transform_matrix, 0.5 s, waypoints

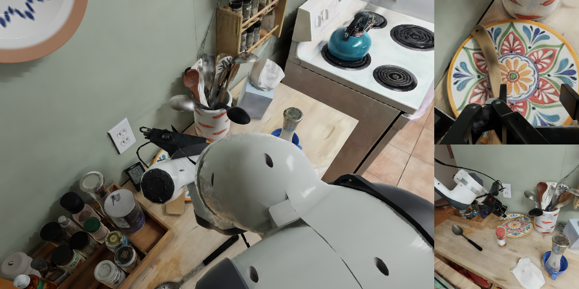R 523 -232 131, 37 -52 -77, -86 -51 -7, 63. Camera 149 54 866, 39 -44 -81, -75 -66 0
matrix: 0.355 -0.859 0.369 0.523 -0.690 -0.507 -0.517 -0.232 0.631 -0.071 -0.772 0.131; gripper: 0.063

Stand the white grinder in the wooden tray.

matrix: -0.065 -0.997 0.029 0.428 -0.909 0.047 -0.415 -0.311 0.413 -0.053 -0.909 0.231; gripper: 0.085
